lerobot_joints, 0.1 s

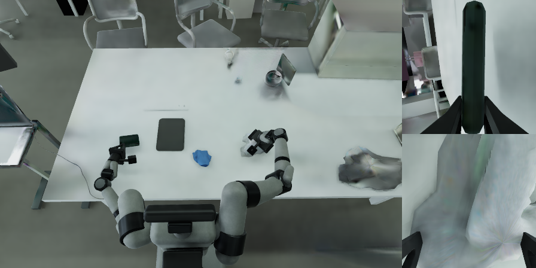R joints -33 45 -20 -61 -63 -51 -51, 507 -405 26, 19 1 -98, 70 70 14, 90. L joints 19 8 40 -110 -69 -48 -30, 485 357 73, 92 -17 -36, -35 7 -93, 19. Camera -139 -42 1193, 53 -2 -85, -3 -100 1
{"right_j1.pos": -33.2, "right_j2.pos": 45.1, "right_j3.pos": -19.6, "right_j4.pos": -60.7, "right_j5.pos": -62.6, "right_j6.pos": -50.9, "right_j7.pos": -51.2, "right_grip.pos": 100, "left_j1.pos": 18.5, "left_j2.pos": 7.8, "left_j3.pos": 40.5, "left_j4.pos": -110.3, "left_j5.pos": -68.6, "left_j6.pos": -48.2, "left_j7.pos": -30.3, "left_grip.pos": 21}

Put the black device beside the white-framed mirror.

{"right_j1.pos": -32.4, "right_j2.pos": 43.8, "right_j3.pos": -24.1, "right_j4.pos": -68.3, "right_j5.pos": -57.5, "right_j6.pos": -43.1, "right_j7.pos": -55.7, "right_grip.pos": 100, "left_j1.pos": 12.0, "left_j2.pos": 9.5, "left_j3.pos": 34.1, "left_j4.pos": -104.7, "left_j5.pos": -71.6, "left_j6.pos": -45.4, "left_j7.pos": -31.3, "left_grip.pos": 0}
